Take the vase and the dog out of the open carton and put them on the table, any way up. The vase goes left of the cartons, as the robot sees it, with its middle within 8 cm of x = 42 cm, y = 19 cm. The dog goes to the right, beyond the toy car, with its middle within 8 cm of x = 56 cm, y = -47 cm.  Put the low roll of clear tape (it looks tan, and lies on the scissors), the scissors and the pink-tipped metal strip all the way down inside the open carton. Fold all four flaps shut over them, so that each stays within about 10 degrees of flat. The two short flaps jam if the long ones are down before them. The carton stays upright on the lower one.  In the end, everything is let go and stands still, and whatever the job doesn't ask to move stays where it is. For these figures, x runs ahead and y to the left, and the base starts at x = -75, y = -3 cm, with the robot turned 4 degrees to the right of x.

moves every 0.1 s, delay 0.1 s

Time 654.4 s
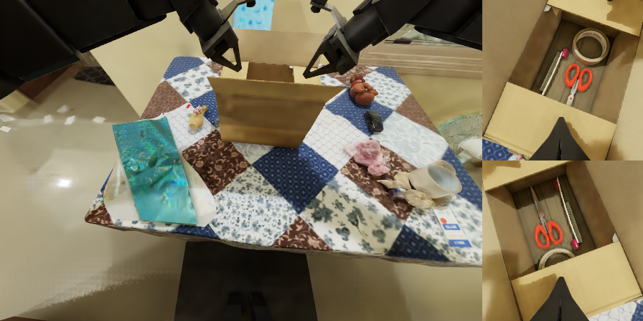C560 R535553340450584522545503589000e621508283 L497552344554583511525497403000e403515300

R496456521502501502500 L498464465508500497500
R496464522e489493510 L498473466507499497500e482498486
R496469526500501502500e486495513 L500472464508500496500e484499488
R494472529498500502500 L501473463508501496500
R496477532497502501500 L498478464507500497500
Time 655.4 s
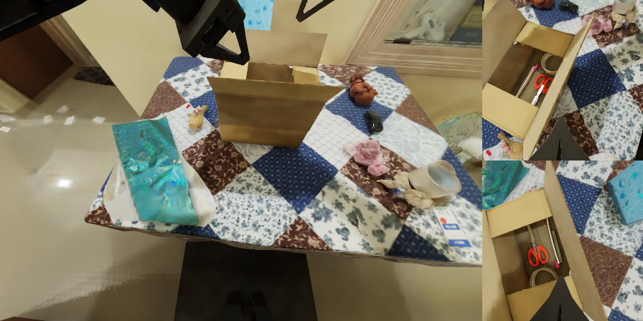C560 R529535362450586511541513590000e602501298 L499533314559575530533512406000e394510293

R501499536495504502500e466490517 L509520477505498497500e509518509
R503508531495504502500e467494515 L512533482500502499500
R509514530495503498500 L511530499503500498500
R506508530495504501500 L507533503499498499500
R502521524495503501500 L505530507
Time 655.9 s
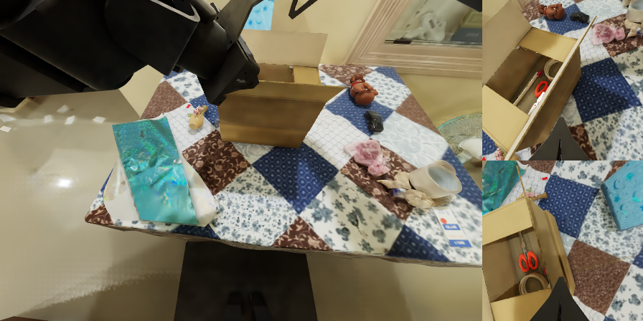C560 R527539377450587501540522589000e585501307 L504545311561568541540519410000e398517296

R503531519494503501500 L503523515
R504529507496504502500 L499515515
R503521496499504503500 L497507511499497501500e499509499
R506507490 L499494516e499503499
R505501494 L502487525
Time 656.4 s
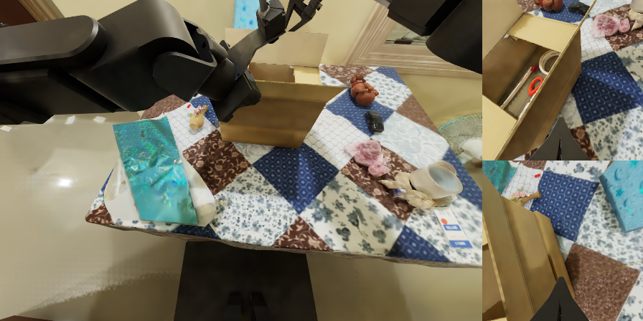C560 R527552379449586498543528586000e579507310 L505552313561569539538518409000e399522297

R499493487e515487493 L501479534501497498500
R497487476e527481487 L501476532502497498500
R500476466501497498500 L501477531502497498500
R499467466503498500500 L502482530502498499500
R495478466503497500500 L501489530502498499500
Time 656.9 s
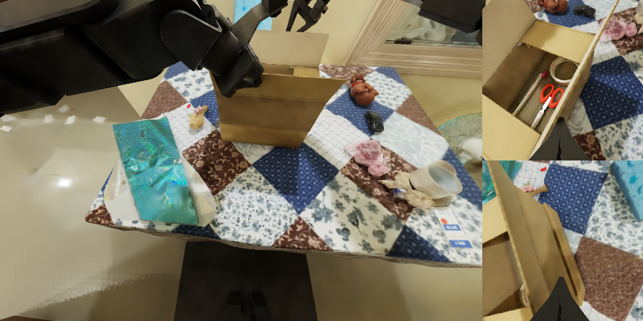C560 R527549371449586497545529585000e589503306 L507548323561570538537517409000e400521298

R495490466502496500500 L500492530502497498500
R496499470501497500500 L499496527501497499500
R498500472 L500500525
R498502475 L500503524e504507502
R498505476 L499506524501497499500e503509502
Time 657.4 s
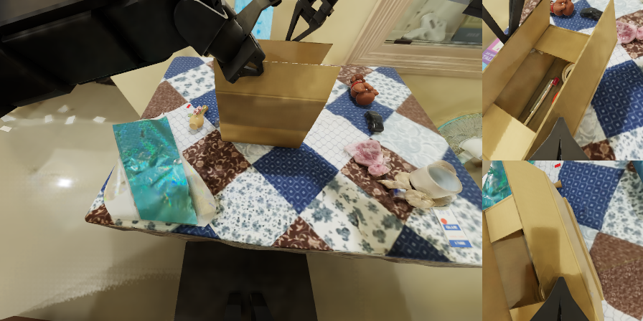C560 R525549357449586498544528586000e600500300 L508549334561569540537519409000e402521299

R498509480 L499512519
R500512482 L499512517
R501516485 L499514514
R501520486 L498517512
R502521490 L498519509
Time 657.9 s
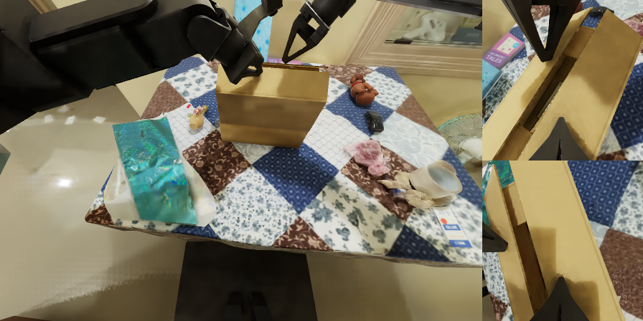C560 R523555350449586498542527587000e603501298 L509555340562567541539519410000e404525300

R502520493 L498519507
R503511496 L498511505
R503504497 L498505504
R503501498 L498501504
R503501498 L498501504
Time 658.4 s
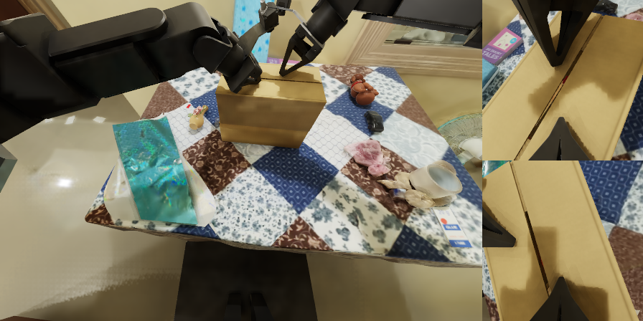C560 R523560349449586498542527587000e604503298 L509559340561568541539518410000e404527300

R504490498 L497489504
R506478498 L495478504
R510462497500500500513 L491462503501499500514
R511448499502500501513e512483487 L487448504503499499513
R513444499504500502533e515483484 L482441504504499497534e485482490
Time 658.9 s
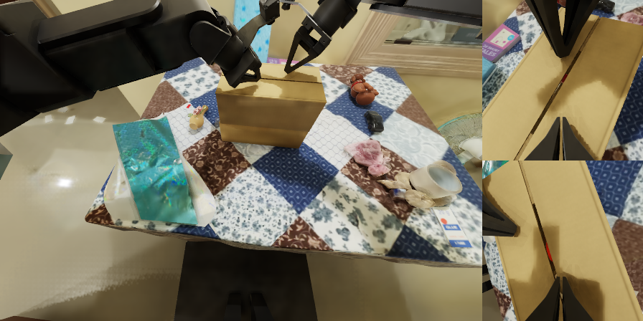C560 R527552347452588495542528586010e606500295 L507552340560570538538516409011e403523299

R514447496503501504526 L477445503503499498525e482485487
R514457495503501502528 L480456500502499498528
R511462496503500502516 L484461501504499498516
R504475497502499502509 L489474500503499498509
R500484500503500501500 L493484500503499499500
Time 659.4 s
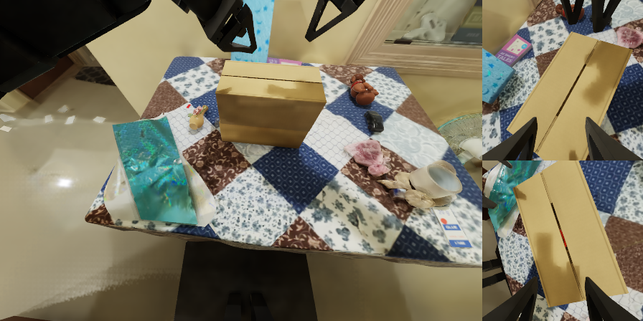C560 R533537345450587496543529586048e610495291 L500536340561569539539517410049e399518297

R500489500 L496489499
R500489499 L496489499
R500489500 L496489499
R500489500 L496489499
R500491500 L497491499
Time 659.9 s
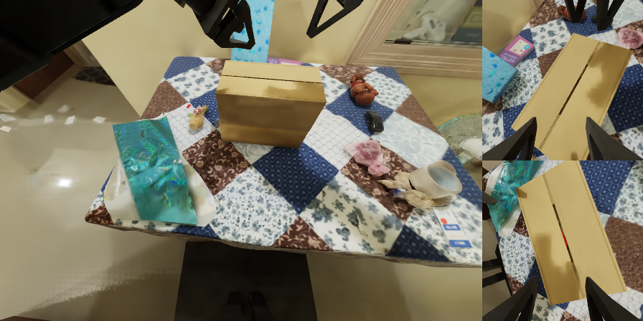C560 R533536345450587496542528586049e610495290 L500536340561569540539517410049e398517296

R500495500 L499495499
L499498499
hold
hold
hold
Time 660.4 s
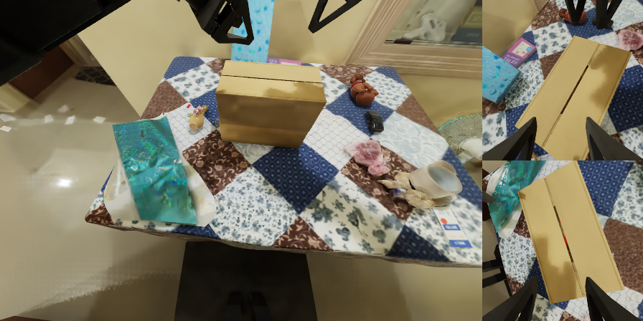C560 R533534345450586497542527586049e611494290 L499534340561568541539518410049e397516296

hold
hold
hold
hold
hold
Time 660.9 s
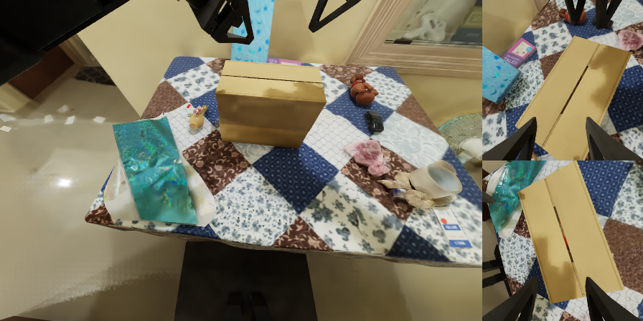C560 R533534345450586497542527586049e611494290 L499534340561568541539518410049e397516296

hold
hold
hold
hold
hold
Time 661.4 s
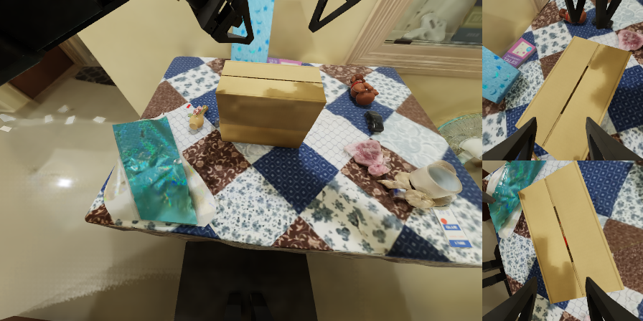C560 R533534345450586497542527586049e611494290 L499534340561568541539518410049e397516296

hold
hold
hold
hold
hold
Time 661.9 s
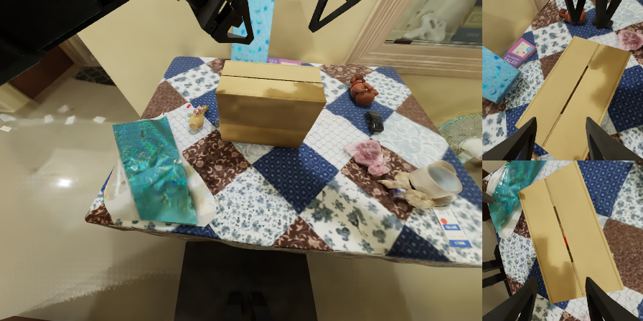C560 R533534345450586497542527586049e611494290 L499534340561568541539518410049e397516296

done
